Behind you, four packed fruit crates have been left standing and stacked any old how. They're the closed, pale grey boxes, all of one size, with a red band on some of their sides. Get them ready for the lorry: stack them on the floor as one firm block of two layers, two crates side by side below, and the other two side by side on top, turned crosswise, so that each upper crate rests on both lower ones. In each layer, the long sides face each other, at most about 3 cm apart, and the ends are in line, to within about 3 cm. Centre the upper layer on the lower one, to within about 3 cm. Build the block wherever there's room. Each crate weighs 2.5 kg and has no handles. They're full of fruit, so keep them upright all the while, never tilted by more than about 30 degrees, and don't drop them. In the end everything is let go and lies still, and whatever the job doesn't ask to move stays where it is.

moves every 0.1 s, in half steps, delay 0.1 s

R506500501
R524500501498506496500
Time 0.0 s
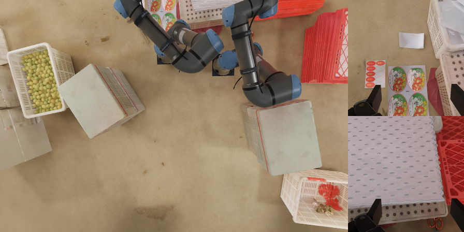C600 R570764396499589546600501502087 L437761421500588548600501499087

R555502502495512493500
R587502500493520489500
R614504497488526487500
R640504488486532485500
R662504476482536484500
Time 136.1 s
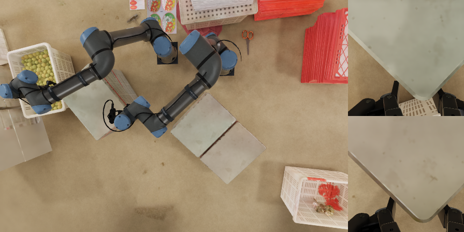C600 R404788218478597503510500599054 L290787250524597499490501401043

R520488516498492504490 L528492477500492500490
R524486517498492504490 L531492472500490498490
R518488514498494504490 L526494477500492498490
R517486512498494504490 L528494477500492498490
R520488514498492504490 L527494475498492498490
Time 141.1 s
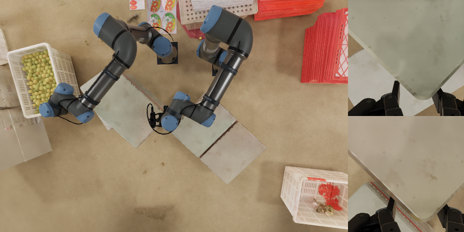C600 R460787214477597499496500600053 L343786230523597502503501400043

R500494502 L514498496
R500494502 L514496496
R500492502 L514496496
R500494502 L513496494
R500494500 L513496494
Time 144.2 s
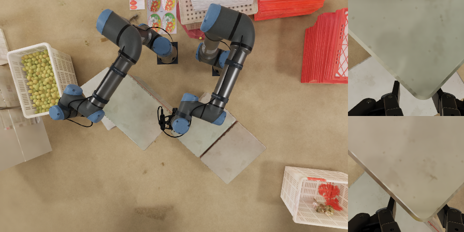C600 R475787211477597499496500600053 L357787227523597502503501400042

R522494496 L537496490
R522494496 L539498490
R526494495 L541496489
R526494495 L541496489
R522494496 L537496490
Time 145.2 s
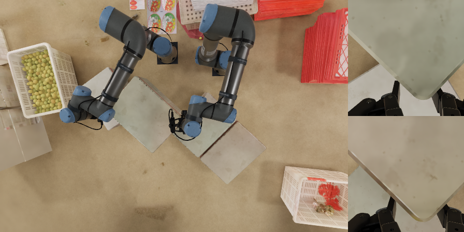C600 R488787208477597499496500600053 L370787224523597502503501400042

R522496496 L537496490
R522496496 L539498490
R526494495 L541498489
R526494495 L541496489
R522494496 L537496492
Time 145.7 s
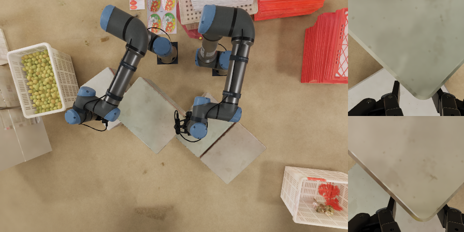C600 R495787206477597499496500600053 L377786222523597502503501400042

R522496496 L537496490
R522496496 L539498492
R526496495 L541498489
R526494495 L541498489
R522494496 L537496490
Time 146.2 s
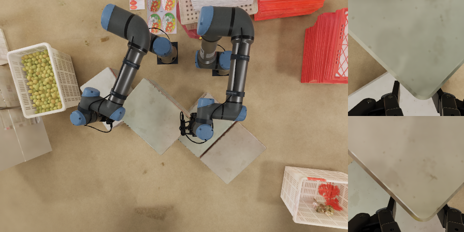C600 R502787205477597499496500600053 L384786221523597502503501400042

R522496496 L537496490
R522496496 L539496490
R526496495 L541498489
R526494495 L541498489
R522496496 L537498492
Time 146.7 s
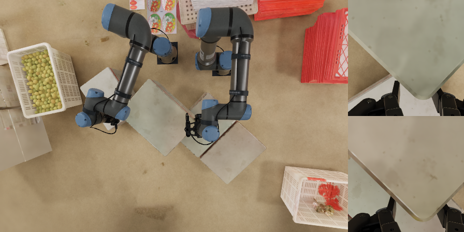C600 R509787203477597499496500600053 L391786219523597502503501400042

R522496496 L537496492
R522496496 L539496492
R526496495 L541496489
R525496493 L541498489
R521496494 L537498490
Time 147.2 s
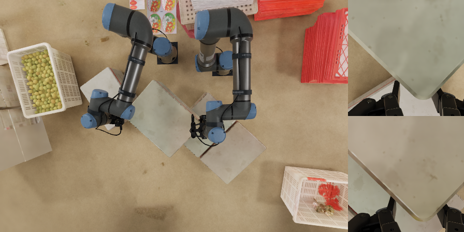C600 R515787201477597499496500600053 L398786217523597502503501400042

R522496496 L537498490
R523494493 L539496490
R525494493 L543496489
R525494493 L541496489
R521496494 L537498492
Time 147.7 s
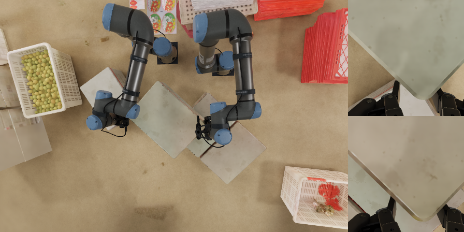C600 R522787200477597499496500600053 L404786216523597502503501400042

R521496494 L539498492
R523496493 L539496492
R525496493 L543496489
R525496493 L543496489
R521496494 L537498490
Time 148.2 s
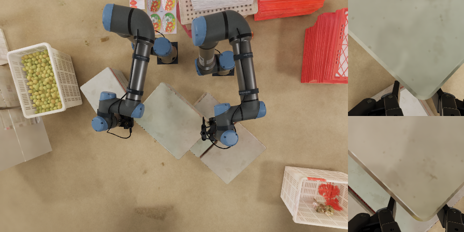C600 R529787198477597499496500600053 L411786214523597502503501400042

R521496494 L539498492
R523496493 L539496492
R525496493 L543496491
R525496493 L543496489
R521496494 L539498492
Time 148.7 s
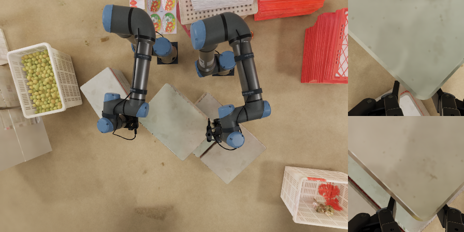C600 R536787197477597499496500600053 L418786212523597502503501400042

R521496494 L539496492
R521496494 L539496492
R525496491 L543496489
R525498491 L543498489
R523498493 L539498492
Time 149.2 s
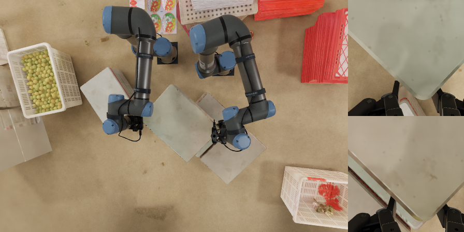C600 R543787195477597499496500600053 L425786211523597502503501400042

R521496494 L539496492
R523496493 L539496492
R525496493 L543496489
R525498493 L543496491
R521496494 L539496492
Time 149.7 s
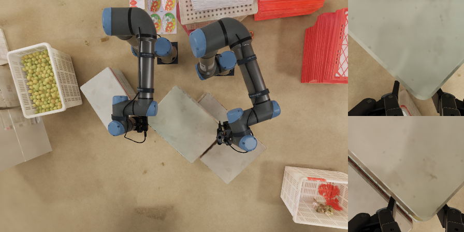C600 R550787194477597499496500600053 L432787209523597502503501400042

R521498494 L539496492
R523498493 L539496492
R525498493 L543496491
R525496493 L543496491
R522496496 L539496492
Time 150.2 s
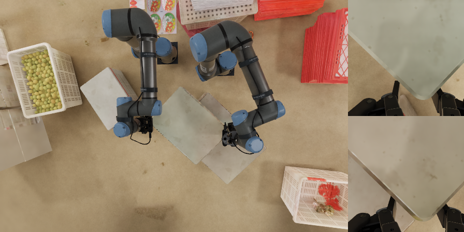C600 R556787192477597499496500600052 L438787207523597502503501400042

R521496494 L539496492
R521498494 L539496492
R525498493 L543498491
R526498495 L543498491
R522498496 L539498492
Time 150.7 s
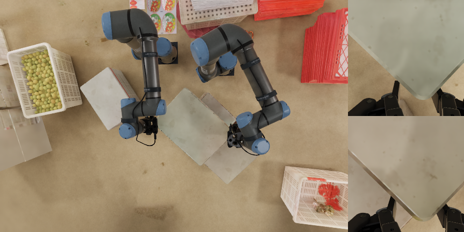C600 R563787190477597499496500600052 L445787206523597502503501400042

R521498494 L539496492
R521498494 L539496492
R525496493 L543496489
R525498493 L543496489
R521498494 L539496490
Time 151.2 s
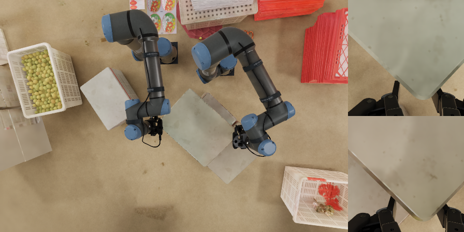C600 R570787189477597499496500600052 L452787204523597502503501400042

R521498494 L539496490
R523496493 L541496489
R525496493 L543496489
R525498493 L543494491
R522498496 L537494492
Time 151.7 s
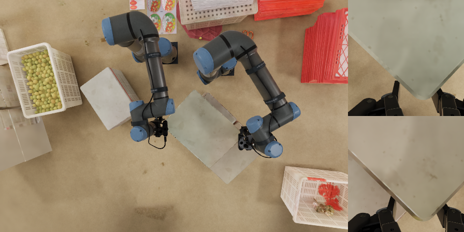C600 R577787187477597499496500600052 L459787203523597502503501400042

R522498496 L539494490
R521498494 L539494490
R525498493 L543494489
R525498493 L543494491
R522496496 L539496490
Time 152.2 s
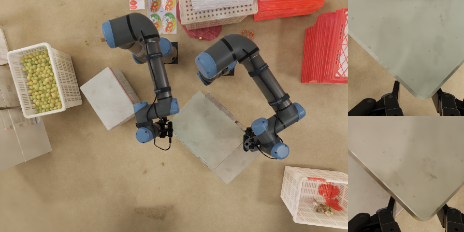C600 R584787186477597499496500600052 L466787202523597502503501400042

R522498496 L539496490
R522498496 L539496490
R526498495 L543494491
R525498493 L543494491
R522498496 L539494492
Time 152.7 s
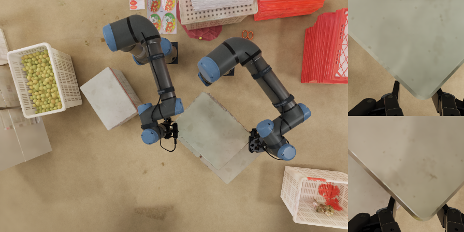C600 R591787185477597499496500600052 L473787200523597502503501400042

R522498496 L539494492
R522498496 L539494492
R526498495 L543494491
R526498495 L543494491
R522498498 L539494492
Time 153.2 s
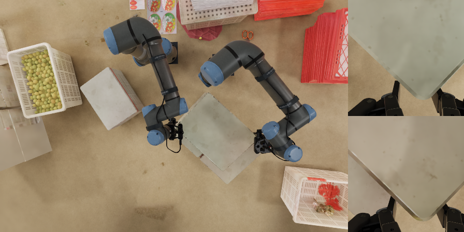C600 R597787183477597499496500600052 L479787199523597502503501400042

R522498498 L540494494
R522498498 L540494494
R526498497 L545494493
R526498497 L543494493
R522498498 L540494494
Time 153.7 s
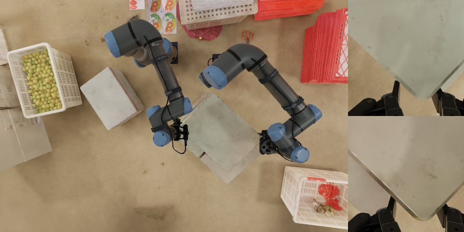C600 R604787183477597499496501600052 L486787198523597502503501400042

R522498498 L540494494
R522498498 L542494493
R526498499 L544494495
R526496499 L544494495
R522498500 L540494495
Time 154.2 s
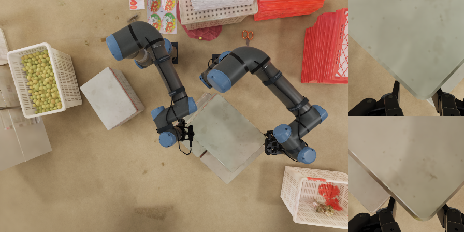C600 R611787182477597499496501600052 L493787198523597502503501400042

R522498500 L540494495
R522498500 L540494497
R526496501 L544492497
R526498501 L544492497
R522498501 L540494497
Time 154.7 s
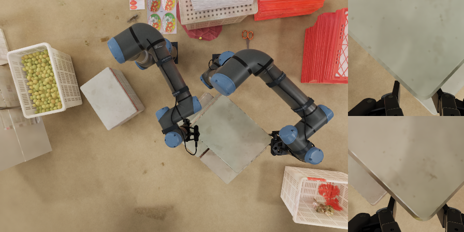C600 R618787182477597498496501600052 L500787197523597502503501400042

R522498501 L540494499
R520498502 L538494500
R521498504 L538494500
R516498502 L534494498
R514498502 L532494498
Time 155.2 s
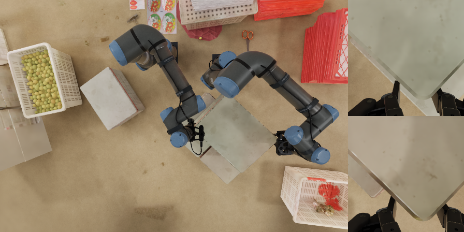C600 R625787182477597498496501600052 L507787198523597502503501400042

R512498501 L530494499
R510498503 L528494499
R508498501 L526494499
R506500503 L524494499
R506500501 L524494499
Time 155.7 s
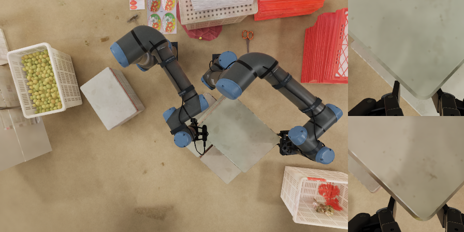C600 R628787183477597498496501600052 L510787198523597502503501400042

R504500504 L522494500
R504498502 L522494498
R502498502 L520494498
R502498502 L520494498
R500498502 L520494500
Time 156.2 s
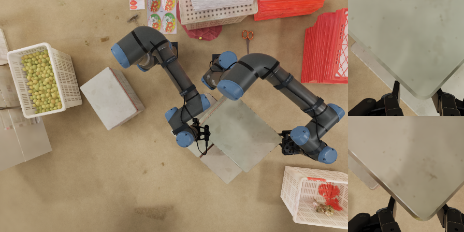C600 R631787183477597498496501600052 L513787198523597502503501400042

R500498502 L518494500
R500498500 L518494498
R498500500 L516494498
R500498502 L518494498
R498498502 L516494498
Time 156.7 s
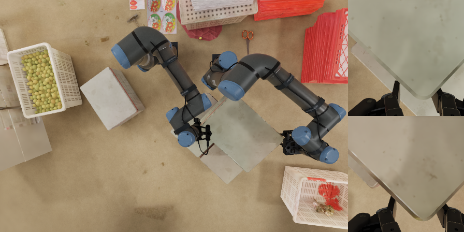C600 R632787183477597498496501600052 L514787198523597502503501400042

R498498502 L518494498
R498500500 L516494498
R498498500 L516492498
R498498500 L516492498
R498498502 L516492498
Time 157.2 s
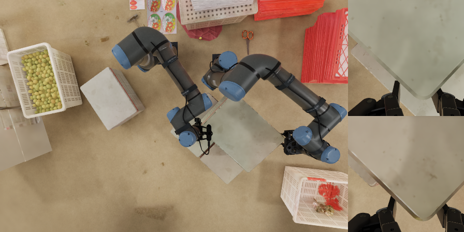C600 R633787183477597498496501600052 L515787199523597502503501400042

R498500502 L516494500
R498498500 L516494498
R496498500 L514494498
R494498501 L514494498
R494498501 L512494499
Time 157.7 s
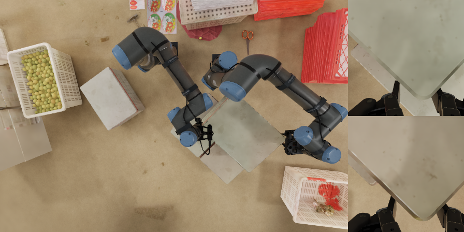C600 R634787183477597498496501600052 L516788199523597502503501400042

R492498501 L510494499
R492498501 L510494499
R492498501 L510494499
R492498501 L510494499
R492498501 L510494499
R494502499 L510498501
R494508499 L510502503
R496510498500502502490 L513504505
R494510499 L511504507500500498490
R496508496 L511504507
R494508497500504502490 L511504505500502498490
